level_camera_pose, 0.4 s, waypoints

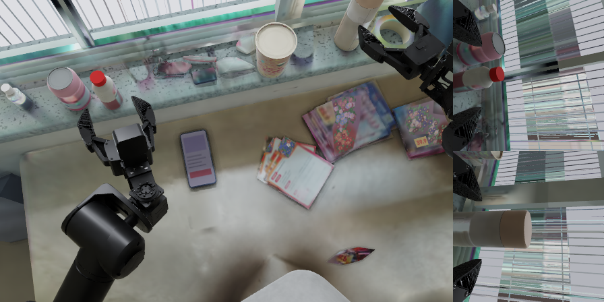R 325 715 539, -56 12 82, 83 0 56, 84. L -241 718 333, -42 22 88, 91 19 38, 87. Camera 1021, 0 95 30, 100 0 0
R581679385444512582583500556084 L440679333458522588591519538087

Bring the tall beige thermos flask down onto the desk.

R576679392444512582583500556050 L444681330464503593585541532086
